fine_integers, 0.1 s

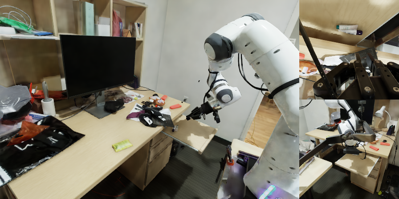R 426 -365 56, 67 27 -69, -37 93 0, 19. Camera 178 585 590, 47 -78 -42, -83 -55 10
42588,-36487,5601,-4437,22961,1850,1936

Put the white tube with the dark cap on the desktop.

44763,-37056,-222,-5629,21595,2744,0
